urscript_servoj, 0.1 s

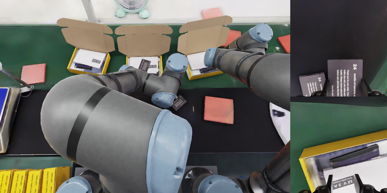R joints -97 -123 -108 -29 101 172, 606 -383 82, 19 17 -97, -4 99 16, 37. L joints -113 -118 -116 -36 90 -145, 429 -111 58, 0 0 -100, 86 52 0, 52. Camera 105 10 903, 35 -1 -94, -1 -100 1
servoj([-1.7001, -2.1441, -1.8822, -0.5134, 1.7576, 2.9967]) # right
rq_move(146) # right
servoj([-1.9778, -2.0556, -2.0328, -0.6238, 1.5709, -2.5273]) # left
rq_move(105) # left

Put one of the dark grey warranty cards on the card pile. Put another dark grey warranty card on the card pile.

servoj([-1.8197, -2.2862, -1.6160, -0.6769, 1.8763, 2.6320]) # right
rq_move(148) # right
servoj([-2.1168, -2.1430, -1.9781, -0.5911, 1.5710, -2.8188]) # left
rq_move(154) # left
